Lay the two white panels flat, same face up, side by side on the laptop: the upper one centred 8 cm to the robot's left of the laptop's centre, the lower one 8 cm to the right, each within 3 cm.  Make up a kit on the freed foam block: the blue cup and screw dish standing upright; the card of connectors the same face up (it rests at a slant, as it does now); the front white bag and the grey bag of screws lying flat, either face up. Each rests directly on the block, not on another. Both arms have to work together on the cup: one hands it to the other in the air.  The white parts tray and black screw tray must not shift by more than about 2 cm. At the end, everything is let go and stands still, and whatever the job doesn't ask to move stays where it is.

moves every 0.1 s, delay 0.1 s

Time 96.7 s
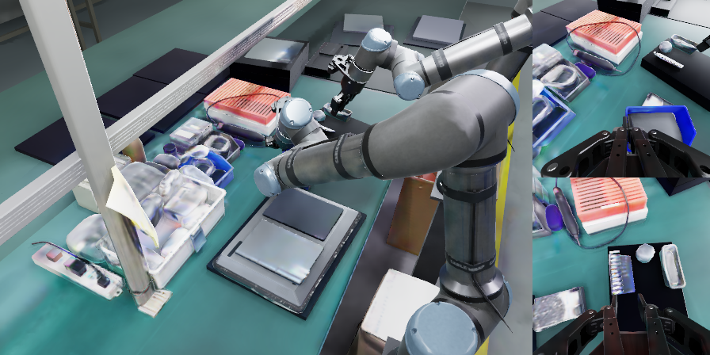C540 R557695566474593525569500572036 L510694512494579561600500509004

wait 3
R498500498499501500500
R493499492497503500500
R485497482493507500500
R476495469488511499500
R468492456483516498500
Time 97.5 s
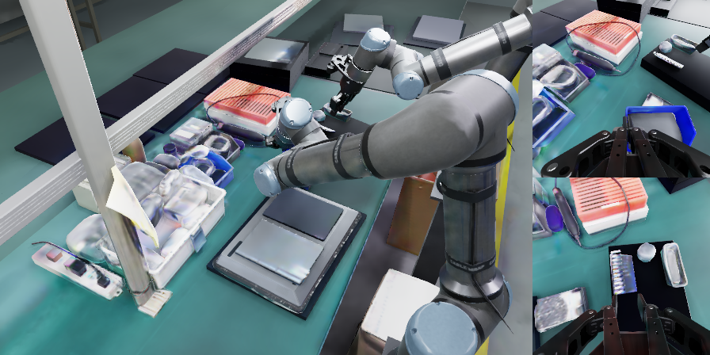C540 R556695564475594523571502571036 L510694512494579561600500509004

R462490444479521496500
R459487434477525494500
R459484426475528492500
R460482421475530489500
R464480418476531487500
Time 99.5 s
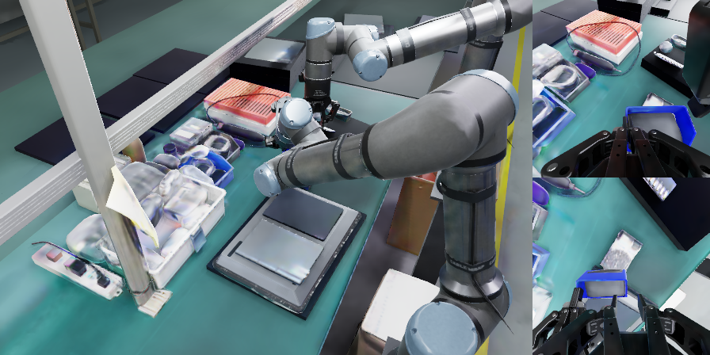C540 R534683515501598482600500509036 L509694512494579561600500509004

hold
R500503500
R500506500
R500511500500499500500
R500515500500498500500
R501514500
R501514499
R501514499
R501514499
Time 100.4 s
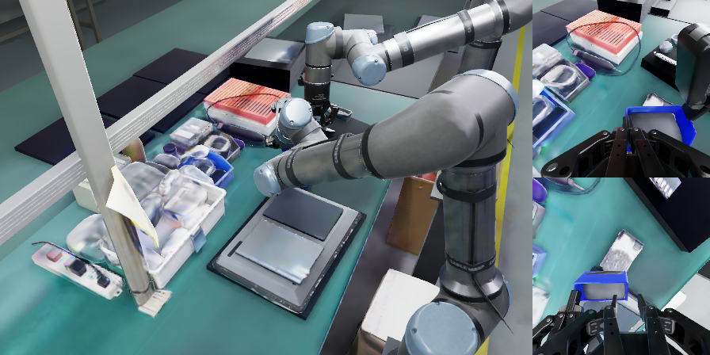C540 R534687515502598482599500510036 L509694512494579561600500509004

R500511499
R500511499
R500510499
R501510499
R501510499
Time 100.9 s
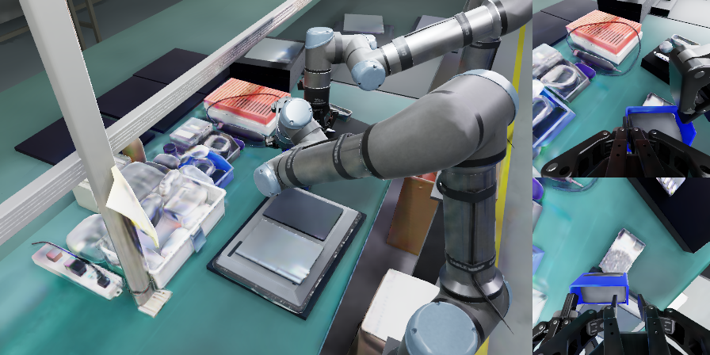C540 R534690515502598482599500511036 L509694512494579561600500509004

R501509499
R501508499
R501508499
R501507499
R501507499
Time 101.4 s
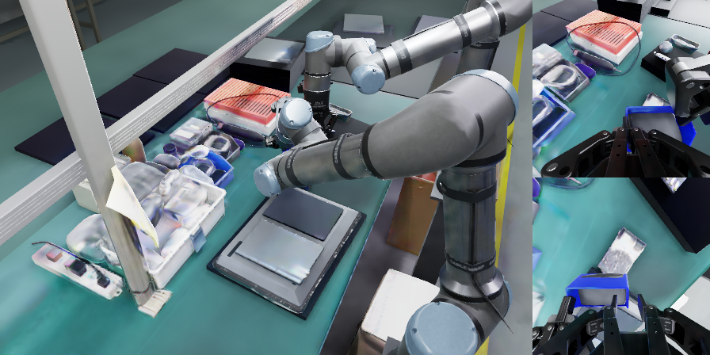C540 R534692514502598482599500511036 L509694512494579561600500509004

R500506499
R500506499
R500506499
R501505499
R501505499
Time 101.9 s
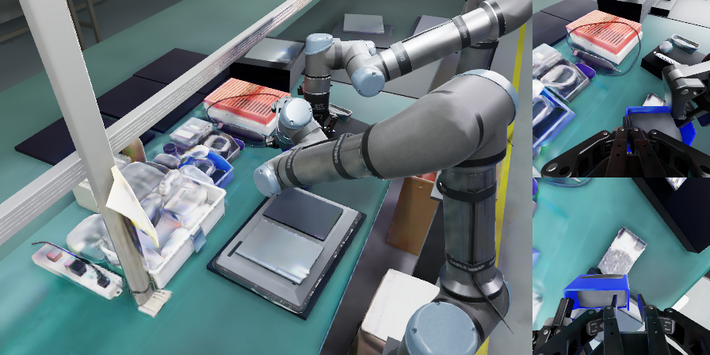C540 R534694514502598482599500511036 L509694512494579561600500509004

R501504499
R501505500
R501505500
R501505500
R501505499
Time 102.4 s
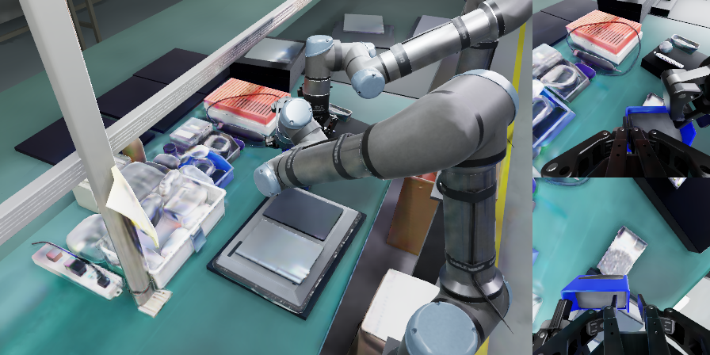C540 R534695514502598482599500511036 L509694512494579561600500509004

R500505499
R500504499
R500503500
R501502500
R501502500501500500464
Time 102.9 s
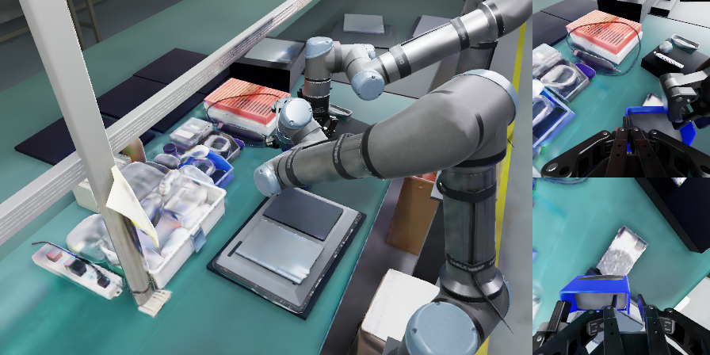C540 R534696514502598482599500511036 L509694512494579561600500509004

R501501500501500500464
R500501500500500500464
hold
R500499500500500500473
R500499500500500500487
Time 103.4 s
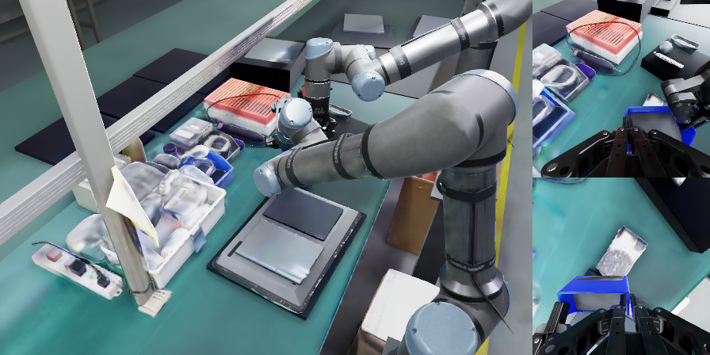C540 R534697514502598483599500511008 L509694512494579561600500509004

R500499500500500500495
R500499501500500500495
R500499501500500500495
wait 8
L500500499500500500522
L500499498500500500522
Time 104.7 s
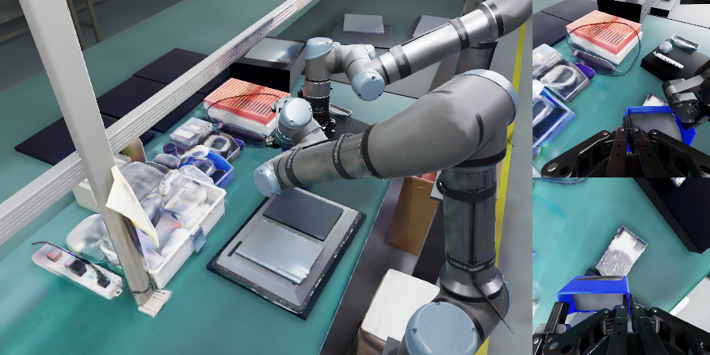C540 R534696514502598483599500511004 L509694512494579561600500509004

L500498497500500500522
L500496496500500500522
L500489493500500500511
L500482489
L501468482
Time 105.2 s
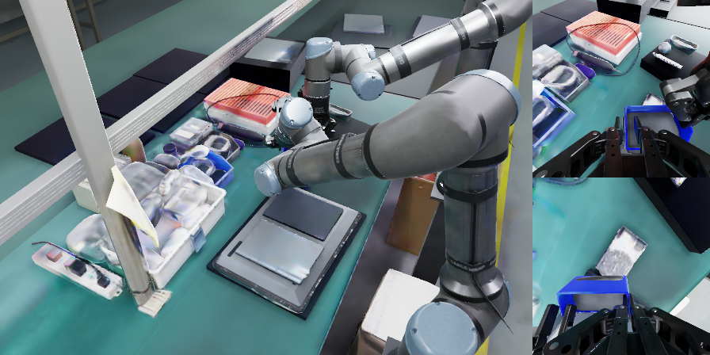C540 R534696514502598483599500511004 L510693511494579562600500509026

L501456476
L500445466
L499436458
L496434448
L493433441
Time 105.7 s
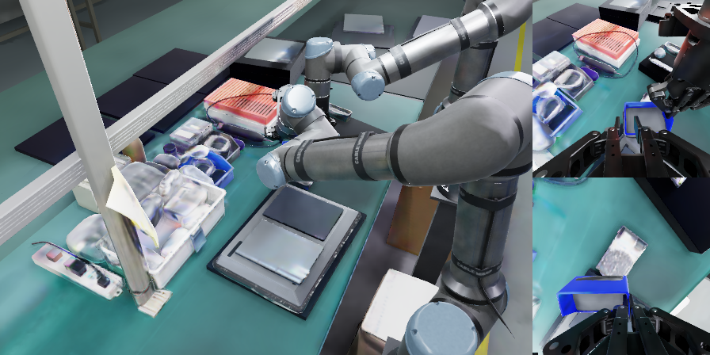C540 R534696514502598483599500511004 L510680503494579562600500509026

L490435435
L491452448
L490453446
L489452444
L488447438
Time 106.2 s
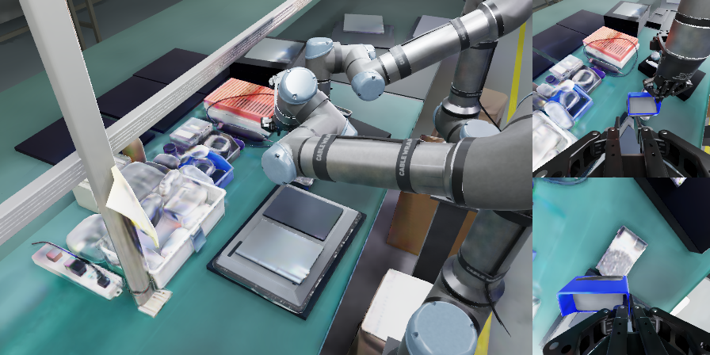C540 R534696514502598483599500511004 L508662487494579562600500509026

L487443432
L489454447
L489453445
L489452444
L487447438
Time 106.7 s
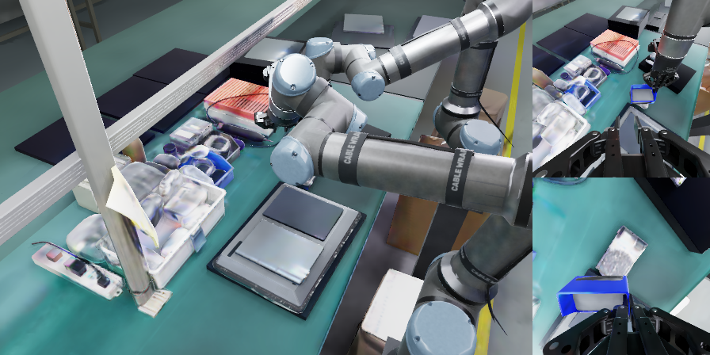C540 R534696514502598483599500511004 L504647469494579562600500509026

L486442433
L489454447
L490453446
L490451444
L488446438
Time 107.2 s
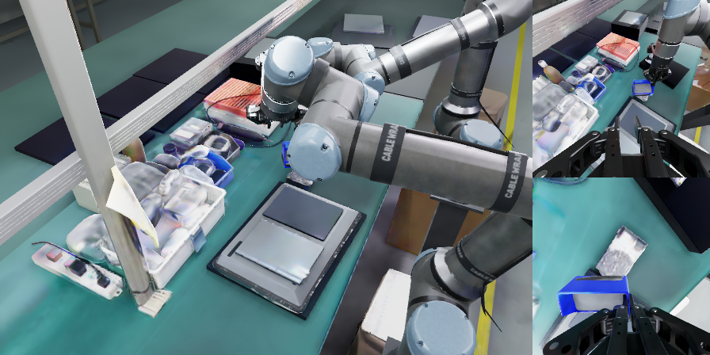C540 R534696514502598483599500511004 L501632452494579562600500509026

L487442433
L490454447
L490453446
L490452444
L488447439
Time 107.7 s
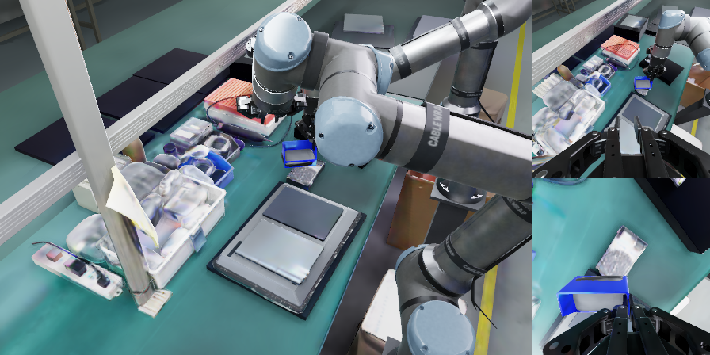C540 R534696514502598483599500511004 L498617434494579562600500509026

L488448440
L489451444
L492465459
L495477473
L497488485
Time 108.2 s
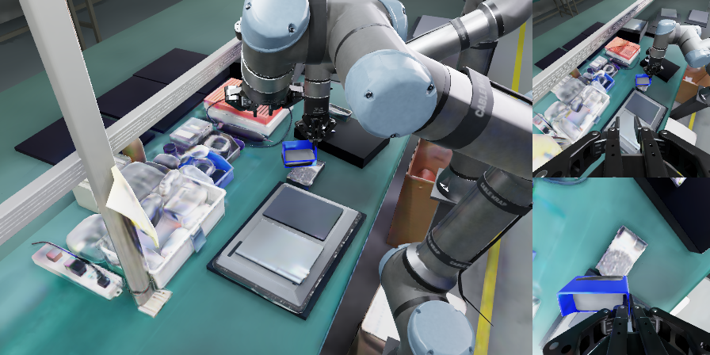C540 R534696514502598483599500511004 L495602418494579562600500509026

L498494492
L499498497
hold
L500502502
L500503502
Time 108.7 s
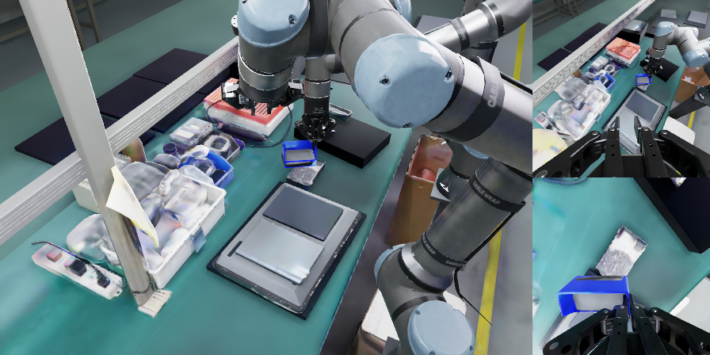C540 R534696514502598483599500511004 L494600415494579562600500509026

L500503502
L501503502
L501502502
hold
hold
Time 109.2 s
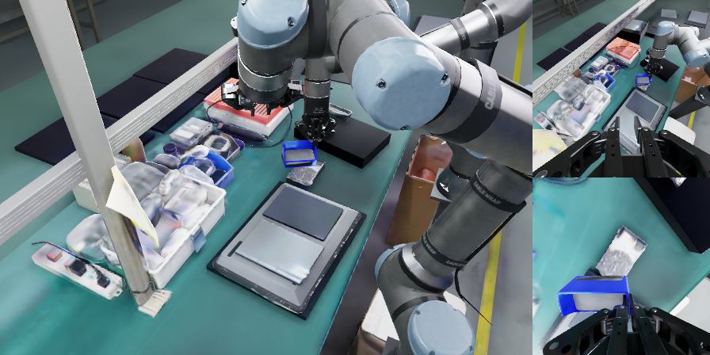C540 R534696514502598483599500511004 L494600415494579562600500509026

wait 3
R505500509500502500495
R522498534500509500495
R548497567500520500495
R582497599500531500495
R573498586500528500495
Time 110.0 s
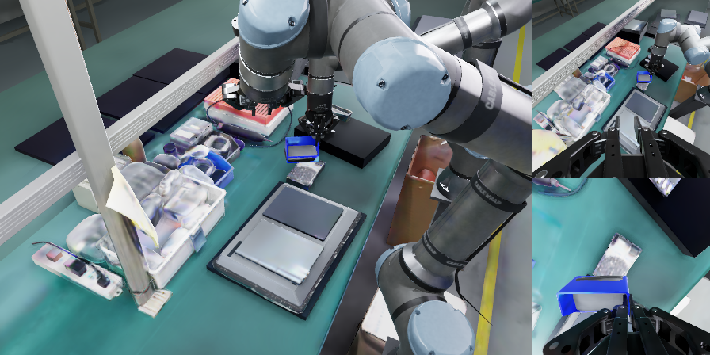C540 R539696521500598483600500504004 L494600415494579562600500509026

R599501597500535500495
R577502570500527500495
R601505576500533500495
R620509573500538500495
R601509557500531499495
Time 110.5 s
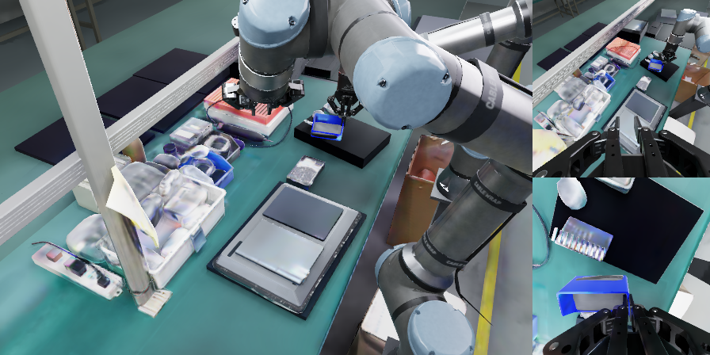C540 R564696548495598483596500472004 L494600415494579562600500509026

R609512549500534499495
R602514537500531499495
R587513526500527500495
R562510517500519500495
R539507509500512500495
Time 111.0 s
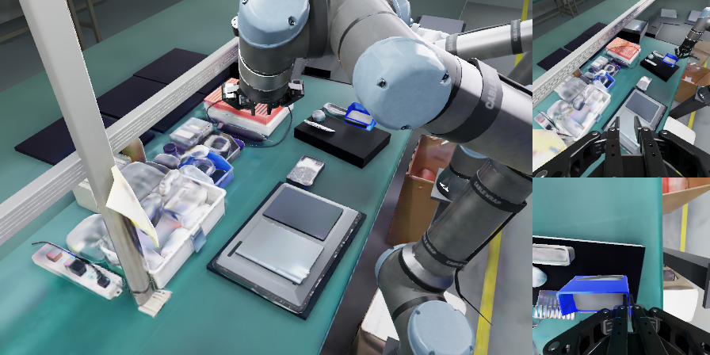C540 R595699563490599486581500442004 L494600415494579562600500509026

R520504504500506500495
R510502502500503500495
R505502500
R503501500
hold
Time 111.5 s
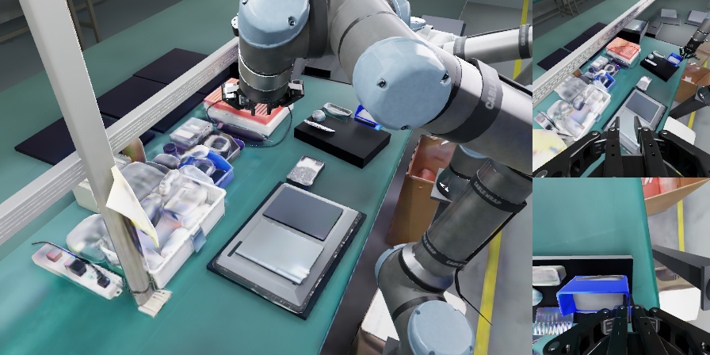C540 R602700565489599487577500436004 L494600415494579562600500509026

hold
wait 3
R499503500
R499507500
R499512500
R499517500
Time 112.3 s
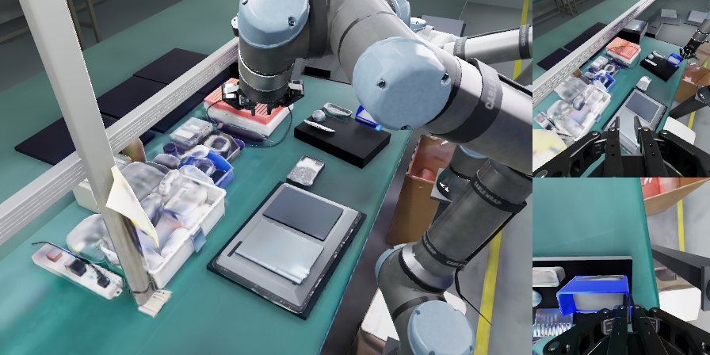C540 R602701565489599487576500435004 L494600415494579562600500509026

R500520500
R500521500
R500522500
R500522500
R500521500
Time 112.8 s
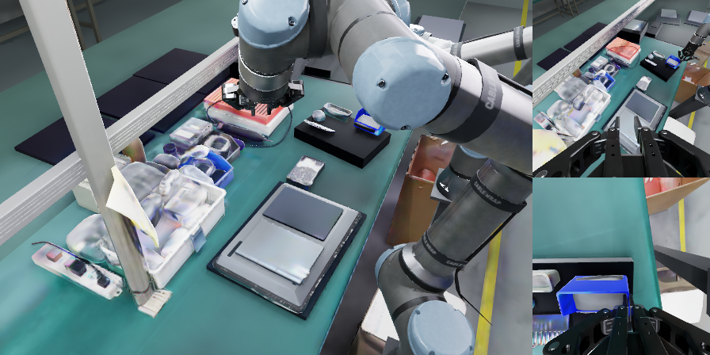C540 R602706565489599487576500435004 L494600415494579562600500509026

R500519500
R500516500
R500513500
R500509500
R500505500
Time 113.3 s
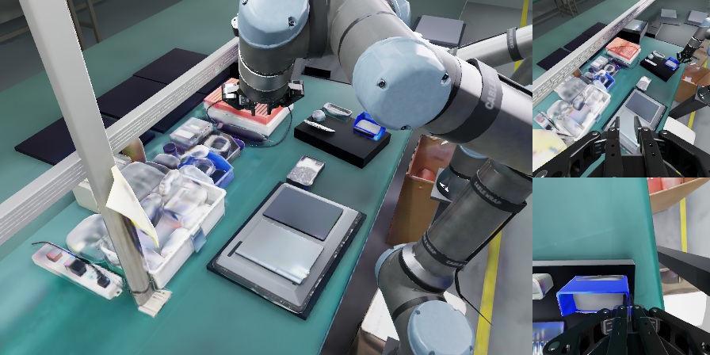C540 R602711565489599487576500435004 L494600415494579562600500509026

R500502500499500500520
R500500500499500500520
R500497499500500500520
R500495499500500500520
R500485500500500500514
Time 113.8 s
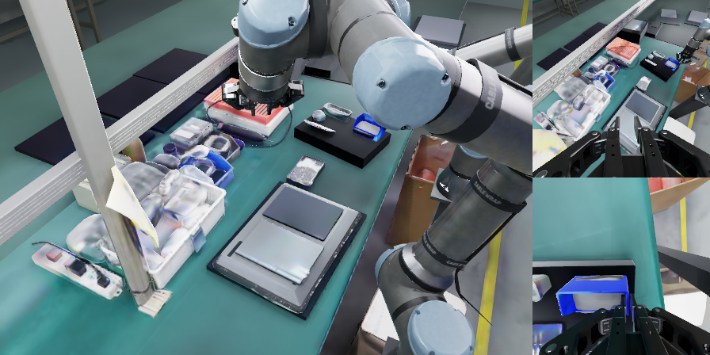C540 R602712565489598487576500436017 L494600415494579562600500509026

R499476500
R500466499500500500505
R501460498500500500505
R503460497500500500514
R505463496500500500514
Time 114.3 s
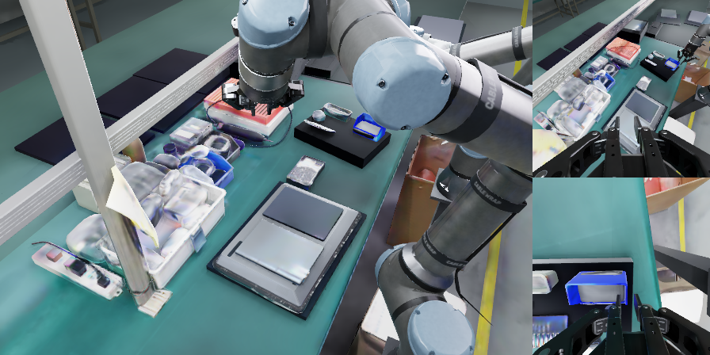C540 R603705565489598487576500435025 L494600415494579562600500509026

R505469495500500500517
R505475495500500500515
R504482496500500500510
R502488497500500500506
R501493498
